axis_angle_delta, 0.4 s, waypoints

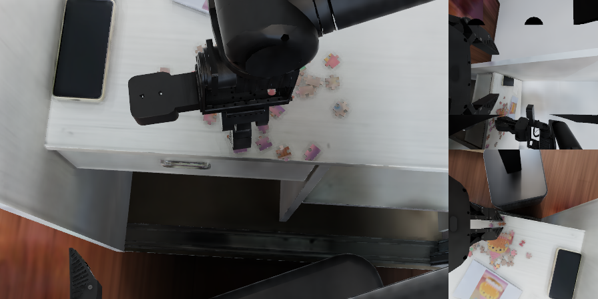R 360 -53 36, 0 0 -100, 99 -15 0, 17. L 267 234 157, 95 -15 -26, -16 -99 -2, 108. Camera 149 33 797, 24 -7 -97, -30 -95 0

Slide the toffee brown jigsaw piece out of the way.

right position: -0.3 0.0 -2.3; rotation: 0.04 -0.09 1.00 0.5; gripper: 0.8
